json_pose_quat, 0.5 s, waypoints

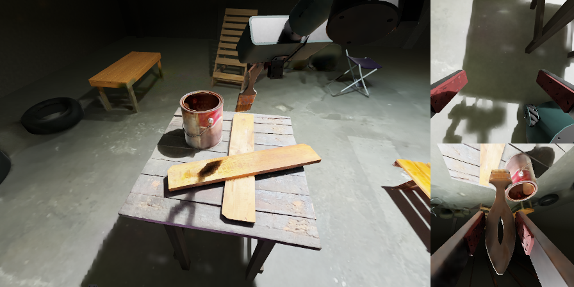R 801 -110 393, 72 17 -67, -22 98 1, 35. L 467 410 -307, 44 1 -90, -2 -100 -2, 86. Base. Camera 346 -2 553, 74 -1 -67, 0 -100 0
{"right": {"position": [0.801, -0.110, 0.393], "rotation": [0.405, -0.098, 0.908, 0.051], "gripper": 0.035}, "left": {"position": [0.467, 0.410, -0.307], "rotation": [0.006, -0.974, 0.011, -0.225], "gripper": 0.086}, "base": [0.000, 0.000, 0.000]}

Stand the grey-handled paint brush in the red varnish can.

{"right": {"gripper": 0.000}, "base": [0.021, -0.013, 0.045]}
